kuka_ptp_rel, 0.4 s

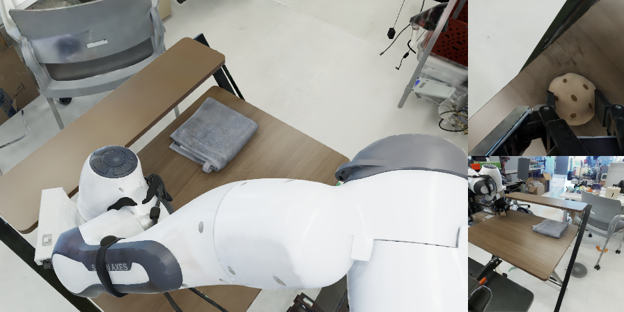R joints 34 76 -20 -62 51 148 122, 752 309 18, 24 27 -93, 75 -66 0, 43. Camera 330 372 812, 35 -46 -81, -79 -61 0

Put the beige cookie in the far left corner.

PTP_REL {A1 0.09, A2 -0.18, A3 0.05, A4 -0.30, A5 0.12, A6 0.36, A7 -0.10}
GRIP(82.9)
